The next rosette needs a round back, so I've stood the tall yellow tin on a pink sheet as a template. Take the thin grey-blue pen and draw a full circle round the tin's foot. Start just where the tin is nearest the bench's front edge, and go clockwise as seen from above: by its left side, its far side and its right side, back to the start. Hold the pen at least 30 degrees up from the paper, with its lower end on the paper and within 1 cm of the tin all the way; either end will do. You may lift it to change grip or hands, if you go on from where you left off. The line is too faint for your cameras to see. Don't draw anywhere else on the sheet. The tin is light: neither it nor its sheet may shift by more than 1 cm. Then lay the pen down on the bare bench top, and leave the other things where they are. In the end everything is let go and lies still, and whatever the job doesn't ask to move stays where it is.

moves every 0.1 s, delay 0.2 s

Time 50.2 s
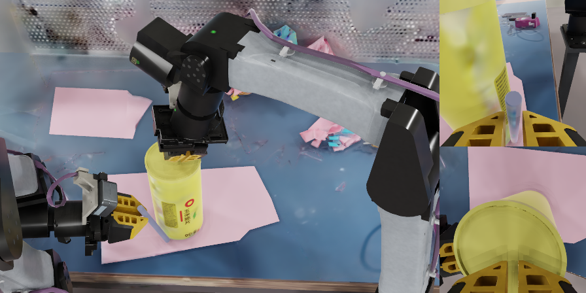C549 R483647372474596512594523524003 L469668359596520518517507402009

R527556486486501476500 L485508522488496501493
R527556486486501476500 L487509522487499502493
R527556486486500476500 L488510522486501502493
R527556485486500476500 L489510522488503503493
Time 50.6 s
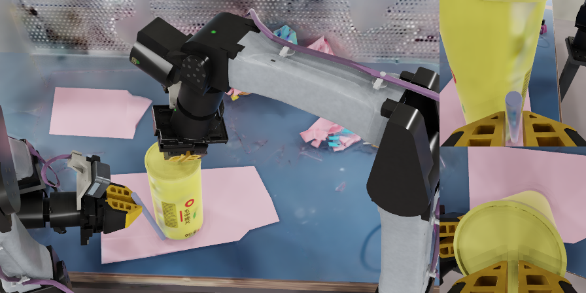C549 R483647372474596512594523524003 L466668365596519519521488403009

R527556486487501476500 L491509523488505504493
R527556486487501476500 L494509523489507505493
R527556486487500476500 L496509523490509505493
R527556486486501476500 L498509523490510505493
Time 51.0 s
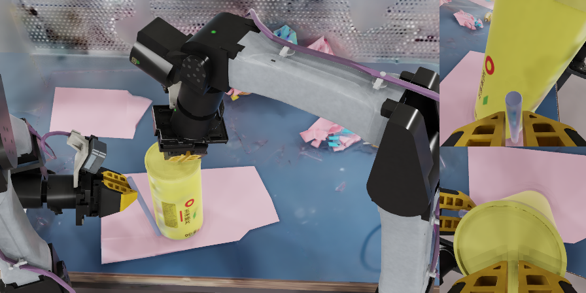C549 R483647372474596512594523524003 L464669372597521513519467407009

R527556486486501476500 L499510523491510506493
R527556486486500476500 L502509522492511507493
R527556486486500476500 L504509522494512508493
R527556486487500476500 L507510522494512509493
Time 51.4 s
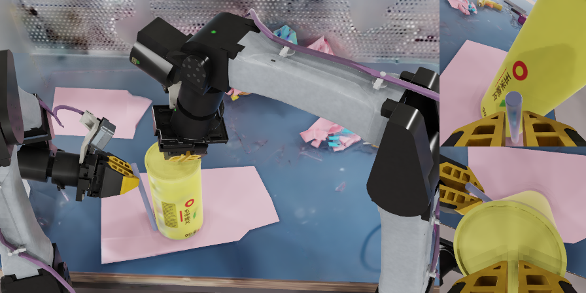C549 R483647372474596512594523524003 L464670380597525499511453413009

R527556486487500476500 L509511519494513509493
R527556486486501476500 L511512514493513511493
R527556486486501476500 L511513512492514512493
R527556486487500476500 L512514510493514513493
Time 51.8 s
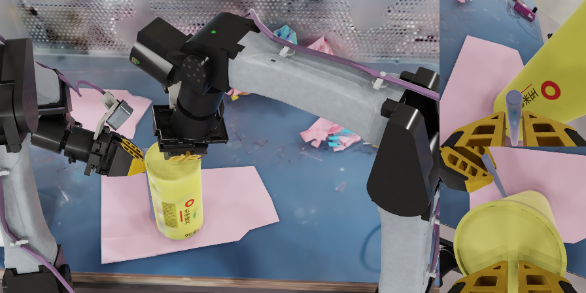C549 R483647372474596512594523524003 L467670388594531484504447415009

R527556486487500476500 L513515508492513515493
R527556486486501476500 L514515505493513516493
R527556486486501476500 L514515505494513517493
R527556485486500476500 L515516504495512517493
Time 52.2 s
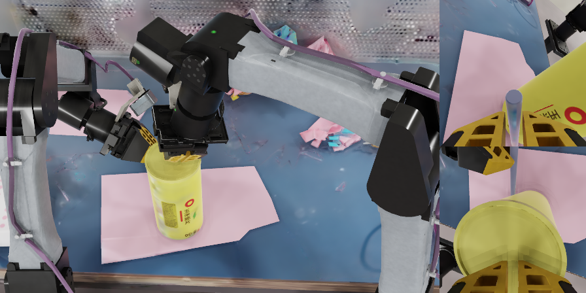C549 R483647372474596512594523524003 L473671394587540470498444417009

R527556485486500476500 L515516502495511517493
R527556486486501476500 L513515500496509516493
R527556486487500476500 L512514499497508515493
R527556486487500476500 L506508496497505511493
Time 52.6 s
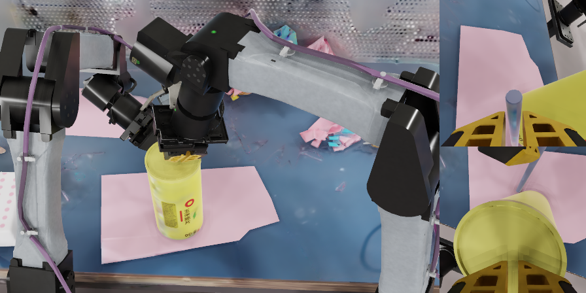C549 R483647372474596512594523524003 L480672397576551460496442419009

R527556486486501476500 L500502494496502507493
R527556486486501476500 L492493494497498503493
R527556486486500476500 L488484494498495500493
R527556486487500476500 L482479499500494499493
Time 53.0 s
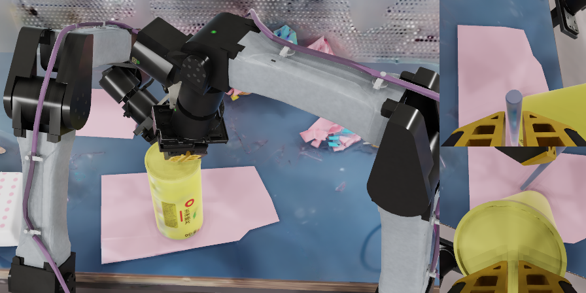C549 R483647372474596512594523524003 L484672397570557456495443418009

R527556485487501476500 L477473502502493498493
R527556485486500476500 L481477500501494498493
R527556486486501476500 L488481495499496499493
R527556486487501476500 L494485491497499499493
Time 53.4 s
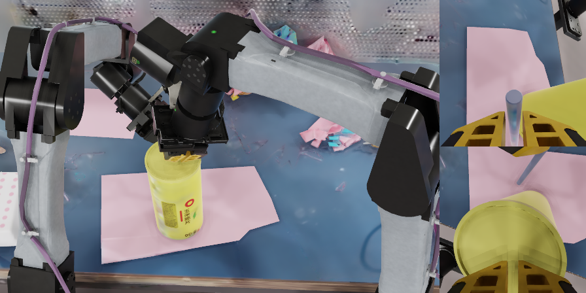C549 R483647372474596512594523524003 L481670399572558462498446416009

R527556486487500476500 L496486490496499499493
R527556486486500475500 L496486489496499499493
R527556486486501475500 L497486489496499500493
R527556485486501476500 L497487490496499500493
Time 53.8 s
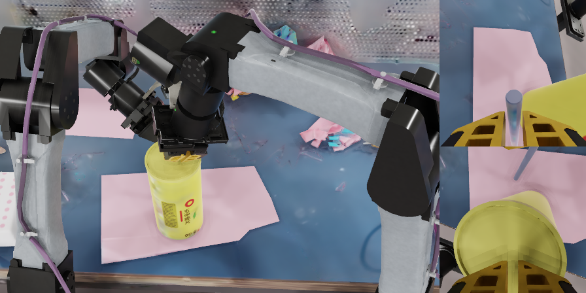C549 R483647372474596512594523524003 L479669400573558463499448415009

R527557485486501475500 L497491492496499500493
R527556486486501475500 L498497494496499500493
R527556486486501476500 L498500497
R527556486486501475500 L499502498
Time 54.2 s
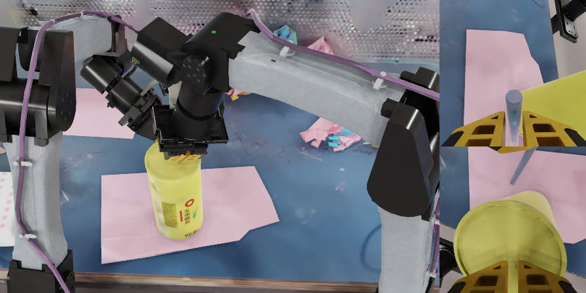C549 R483647372474596512594523524003 L479665398573558463499446416009

R527556486487500475500 L500502499
R527556486486500476500 L500502499
R527556486486501475500
R527556486487501475500
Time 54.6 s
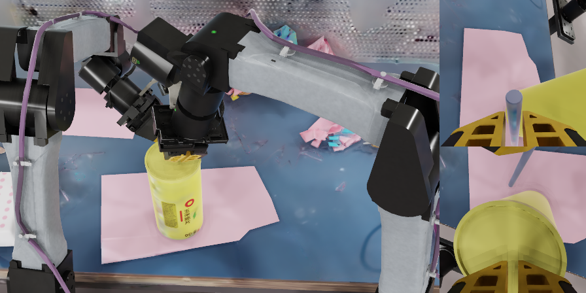C549 R483647372474596512594523524003 L478665398573557462500445417009

R527556485486500476500
R527556486486501475500
R527556486487501475500
R527556486487500476500
R527556486486501475500
R528556487487501475500 L493491504505494497493
R527556486487501476500 L486481507510488495493
R527556486486501476500 L482477508515483493493
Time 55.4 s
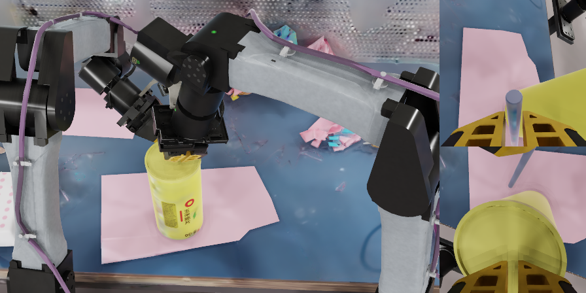C549 R483647372474596512594523524003 L478665397573556462500444417009

R527556486486501476500 L484477511519481491493
R527556486486501475500 L489487509519482490493
R527556486487500476500 L492496508519482489493
R527556486487500476500 L492499508519482488493
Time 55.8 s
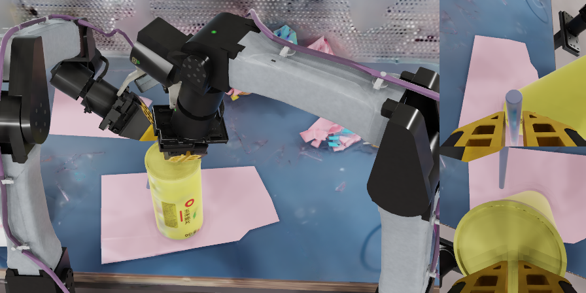C549 R483647372474596512594523524003 L472659395582554480510453413009

R527556486486501475500 L492497508521482487493
R527556486486501475500 L490494509523481486493
R527556485486500476500 L489492509523482486493
R527557485486500475500 L486490509523482487493
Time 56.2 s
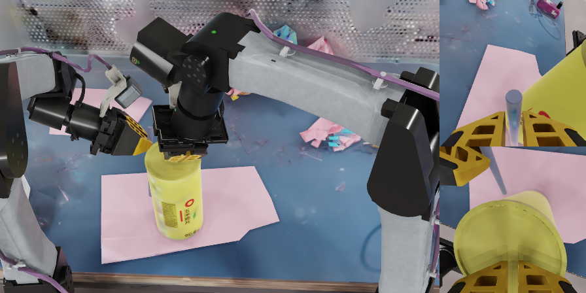C549 R483647372474596512594523524003 L468660391589546503523461411009

R527556485486501476500 L484488509524483487493
R527556486486501476500 L482488505524483488493
R527556486486501475500 L481487502523485489493
R527556485486500475500 L486485507519490493493
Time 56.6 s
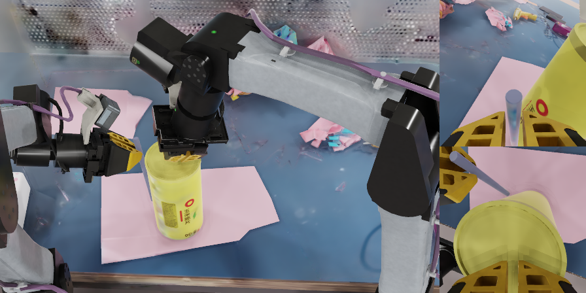C549 R483647372474596512594523524003 L464662386591532527537470412009

R527556486487500476500 L489484505517494494493
R527556486486501475500 L492486502516496495493
R527556486486501475500 L493490496514496496493
R527556486486501475500 L494490497513497497493
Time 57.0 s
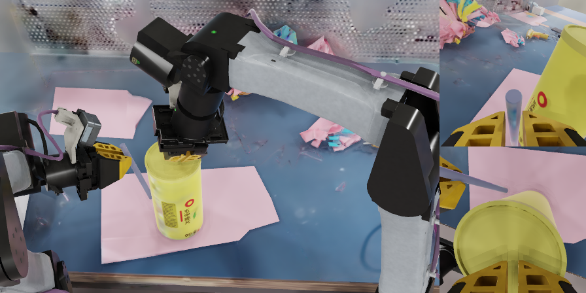C549 R483647372474596512594523524003 L460661384588520542546476415009

R527557485486500475500 L495488501512498499493
R528557485486500475500 L496490506508499501493
R527557486486501475500 L498493510505500503493
R527556486486501475500 L498494511504500503493
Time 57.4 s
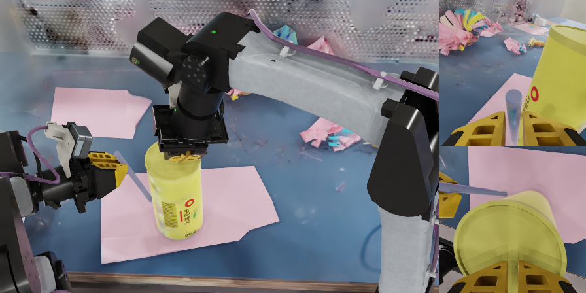C549 R483647372474596512594523524003 L459661381587513547549479415009

R527556486487501475500 L498495513503500503493
R527556486486500475500 L498496515503499504493
R527556486486501475500 L498495515503499504493
R527556486486501475500 L497494515504499505493
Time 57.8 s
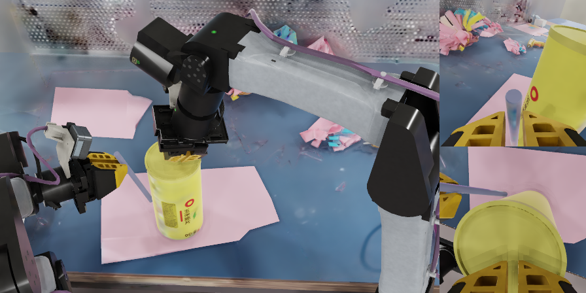C549 R483647372474596512594523524003 L459662381587513547549477416009

R528557485486501475500 L496494515504499505493
R528557485486501475500 L496494515504499505493
R527556486486501475500 L497495514503499505493
R527556486486501476500 L497496513503499506493
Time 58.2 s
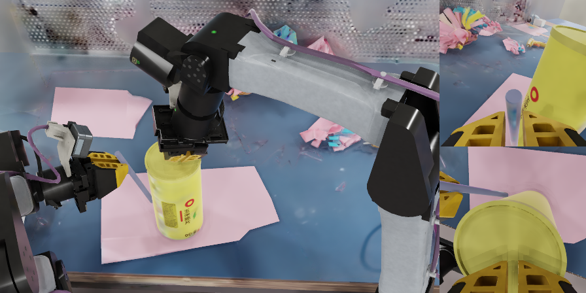C549 R483647372474596512594523524003 L459662381588513546548476416009

R527556486487501475500 L498497512502499505493
R527556486487500476500 L498499508501499503493
R527556486486501476500 L500501503
R527556486486501475500 L500500502499500501493
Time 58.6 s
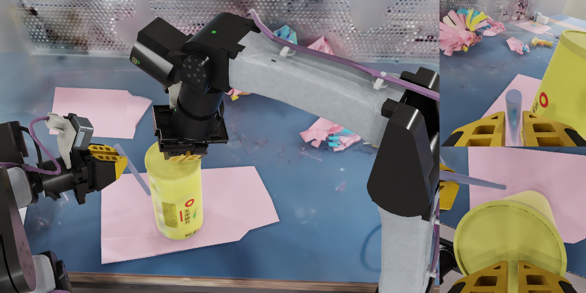C549 R483647372474596512594523524003 L458661384587516547549479416009

R527556486486500475500 L500500502
R527556486486501476500 L500500502
R527557486486501475500
R527556486486500475500
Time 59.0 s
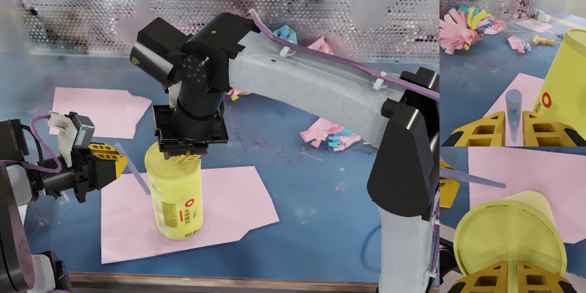C549 R483647372474596512594523524003 L458661385587517547550479416009

R527556485486500476500
R527556485486501475500
R527556486487500475500
R527556486487500475500
R527556486486501476500
R527556486486501476500
R527556486486501475500 L503504500497501500493
R527556486486500475500 L505508500495502501493
R527556486487501475500 L507513500493503501493
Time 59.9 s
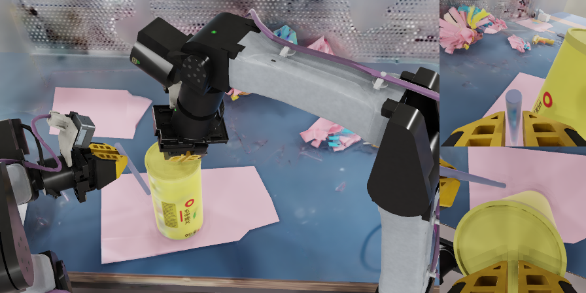C549 R483647372474596512594523524003 L459661385587518547550478416009

R527557485486501475500 L507515500492504501493
R527556486486501475500 L508515499492504501493
R527556486487501476500 L508514498493504501493
R527556486487501475500 L508513496494503501493
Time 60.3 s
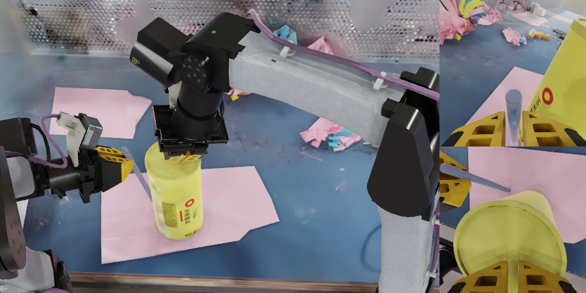C549 R483647372474596512594523524003 L461665385589521541546472416009

R527556486486501475500 L507513495494503501493
R528556487486501475500 L504511497495502501493
R528556487487501475500 L503509499496501501493
R527557486486501475500 L506510503494503501493
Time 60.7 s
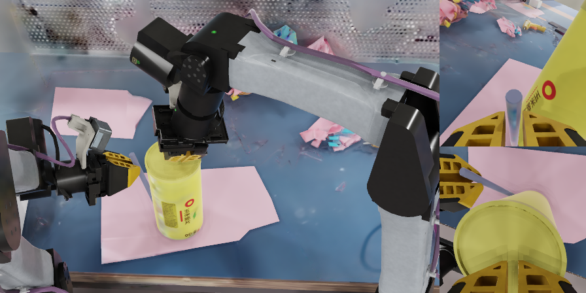C549 R483647372474596512594523524003 L463668385590524536543468416009

R527556486486501475500 L509511507493505502493
R527556486487501475500 L513512509490507502493
R527556486486501475500 L515513508488508502493
R527556486486501475500 L516514505487508502493
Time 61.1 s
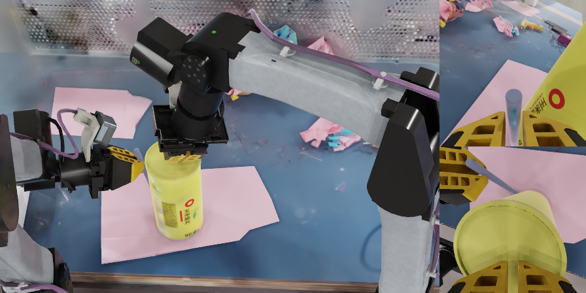C549 R483647372474596512594523524003 L465668388592525531539466414009

R527556487487501475500 L517514503485509502493
R528557485486501475500 L518514499484510501493
R528557486486501475500 L519514497482510501493
R527556487487501475500 L519514494482511501493
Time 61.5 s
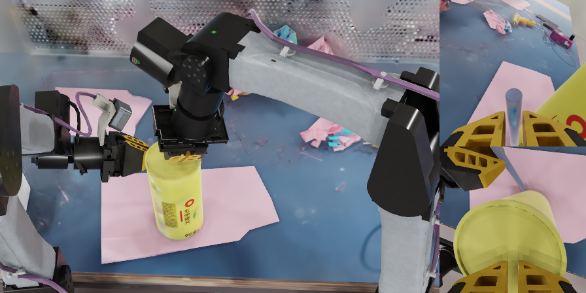C549 R483647372474596512594523524003 L471669393594527520530460413009

R527556486487501476500 L520513492481511501493
R527556486487501475500 L520513490480511501493
R527556486486501475500 L520512488479511501493
R527556487486501475500 L519512486478511501493
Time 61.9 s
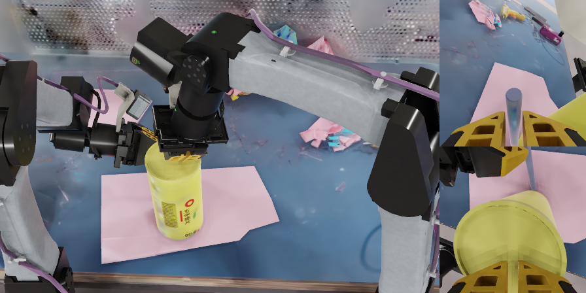C549 R483647372474596512594523524003 L477670397596529505519452415009

R527556487487501475500 L518512484478511502493
R528557486486501475500 L516513481478511502493
R528557486486501475500 L515513480479511503493
R527556486487501475500 L513513479479510503493
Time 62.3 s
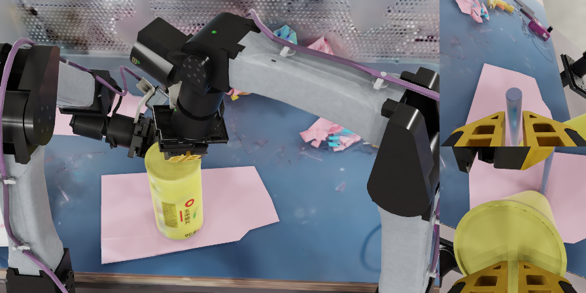C549 R483647372474596512594523524003 L484671399595529491510443419009

R527556486487500476500 L511514478480509503493
R527556486486501476500 L506509482485506502493
R527556487486501475500 L502504487489503501493
R527556486487501475500 L501495491492501501493
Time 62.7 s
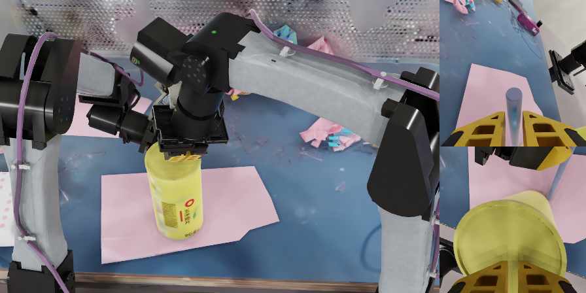C549 R483647372474596512594523524003 L489672399594527479502436423009

R527556486487500476500 L501487495493499501493
R527557486486501475500 L505482500494499501493
R527556486486501475500 L508478505497499501493
R527556486487501475500 L495473510505498503493
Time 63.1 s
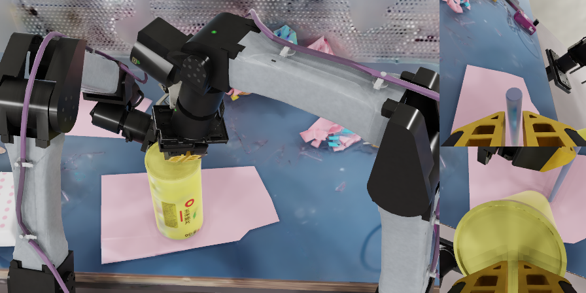C549 R483647372474596512594523524003 L490672398593527477500435424009

R527556486486501475500 L480470512513496505493
R527556486486501475500 L476473509512496504493
R527556487487501475500 L466476503514496507493
R528557486486501475500 L461480497514496510493
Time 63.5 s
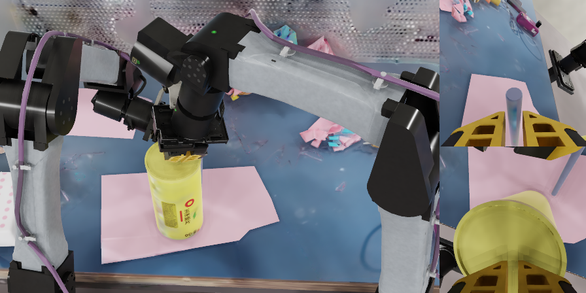C549 R483647372474596512594523524003 L489667402593531479502440420009

R528557486486501475500 L466484492512497510493
R527556486487501475500 L464487483511499511493
R527556486487501476500 L463494474508500513493
R527556486487501475500 L461499469506501514493
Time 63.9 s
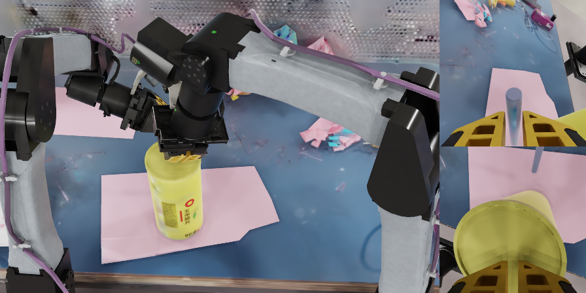C549 R483647372474596512594523524003 L479660405590542490510456411009

R528556487486501475500 L471500473503500510493
R527556486486501475500 L477500473502502509493
R527556487487501475500 L480502472500502508493
R527556486486501475500 L480502472500501507493
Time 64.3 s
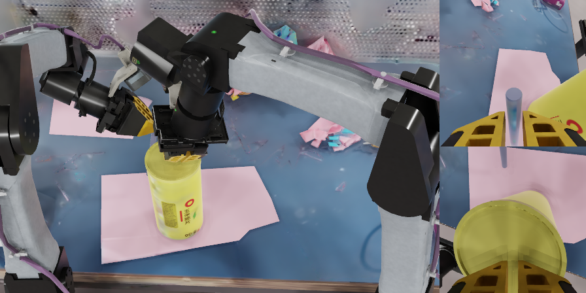C549 R483647372474596512594523524003 L470659400585553495515468406009

R528557486486501475500 L481501474499500506493
R527556486486501475500 L485500476499500505493
R527556486486501475500 L487500478498500504493
R527556486487501475500 L489500479498500504493
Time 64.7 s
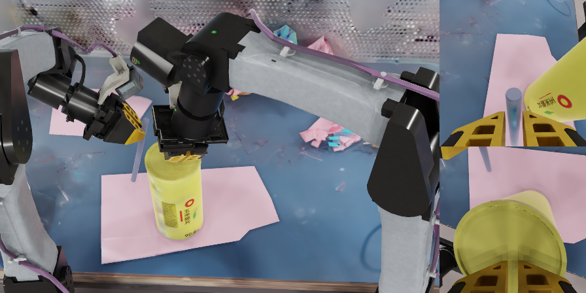C549 R483647372474596512594523524003 L465659396580559496515473405009

R528557486486501475500 L489500479498500503493
R527557486486501475500 L490500479497500503493
R527556486487501475500 L490500479497500503493
R527556486487500476500 L493500482496499502493
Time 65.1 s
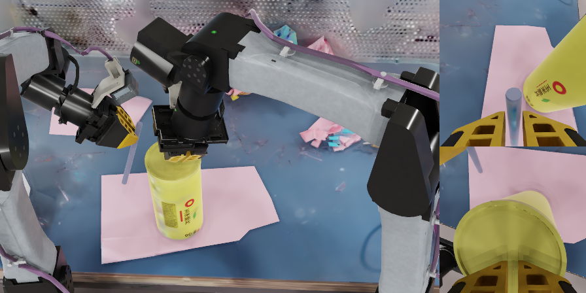C549 R483647372474596512594523524003 L462659394578563497515477404009

R527556486486501475500 L495500483496499501493
R527556487486501475500 L497500485495498500493
R527556486487501476500 L497500485495498499493
R528557486486501475500 L497500486495498499493
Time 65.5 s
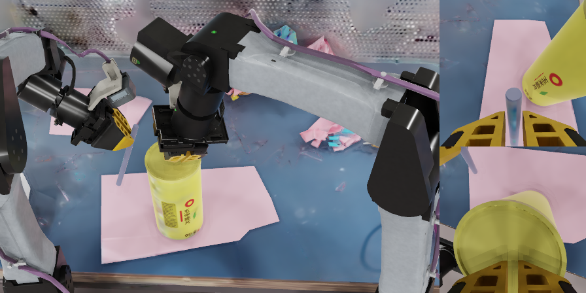C549 R483647372474596512594523524003 L461660393576565497514478403009

R527556486487501475500 L497499486495498499493
R527556486486501475500 L498499489496499499493
R527556486486501476500 L500499493
R527556486487501475500 L500500496
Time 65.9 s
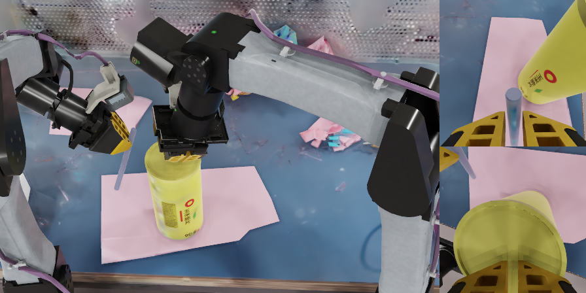C549 R483647372474596512594523524003 L460660391576565496516476404009

R527556486486500475500 L500500498
R527556486486501475500
R527556487487501475500
R527557485486501475500
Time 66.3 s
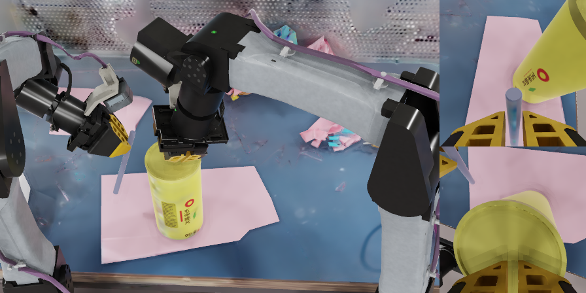C549 R483647372474596512594523524003 L460660389576564495515474405009

R527557486486501475500 L491501489504501504493
R527556487487501475500 L482502477508503509493
R527556486487501475500 L477503470510505512493
R527556486486501475500 L474503468511506516493
R528556487487501475500 L472504466511507518493
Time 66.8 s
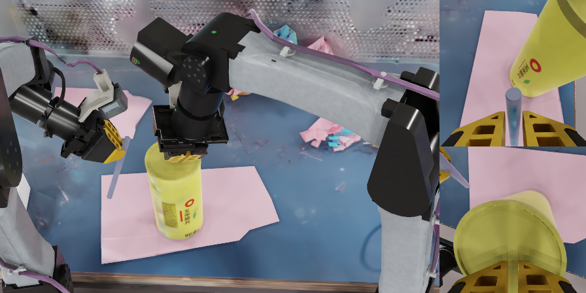C549 R483647372474596512594523524003 L457659385574567498516479404009

R528556487487501475500 L476505471508506516493
R527556486486501475500 L476504470509507518493
R527556487487501475500 L476505468509508520493
R527556487487501475500 L478505464510510522493
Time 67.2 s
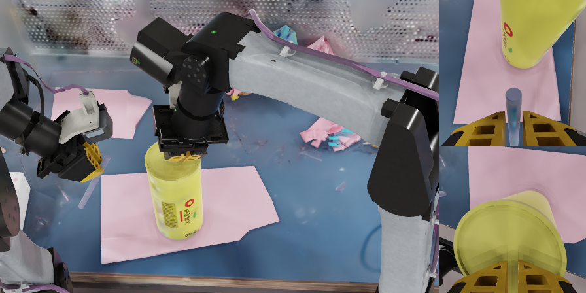C549 R483647372474596512594523524003 L449659375563578505515494401009

R528557486486501475500 L481504464510512523493
R527556487487501475500 L488504467508515523493
R527556486487501476500 L492504469506516523493
R527556486486501475500 L500503472504518522493
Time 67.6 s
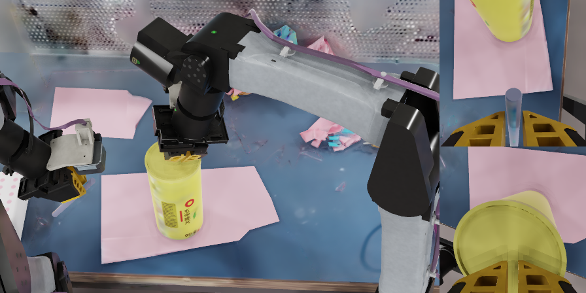C549 R483647372474596512594523524003 L444658364547588512506511401009

R528556487487501475500 L506502473503518521493
R527556487487501476500 L510501478502512518493
R527556486487501475500 L511500482502505516493
R527556486487501475500 L512500488503495512493
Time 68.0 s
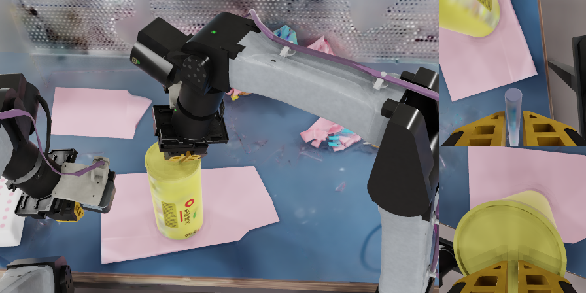C549 R483647372474596512594523524003 L447658354531594512479519404009

R527556486486501476500 L513500493504488509493
R528556487487501475500 L513501499505482506493
R527556487487501475500 L514500504507478503493
R527556486486501475500 L517501509509474499493
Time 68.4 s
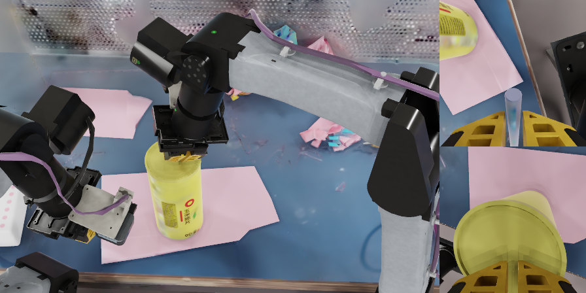C549 R483647372474596512594523524003 L453657346523597511466519408009

R528556487486501475500 L520500512511473496493
R528556487486501475500 L526500515513471493493
R527557486486501475500 L531499517515470490493
R527556486486501475500 L537499517516469487493
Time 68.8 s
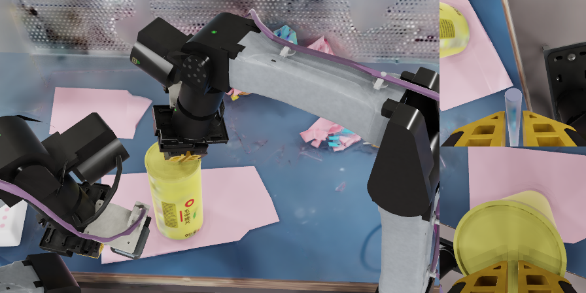C549 R483647372474596512594523524003 L456659341517597515476519405009

R527557486486501475500 L541499518517468484493
R527557486486501475500 L545498518518468481493
R527557486486501475500 L549497517519468478493
R527556486486501475500 L552495517521470475493
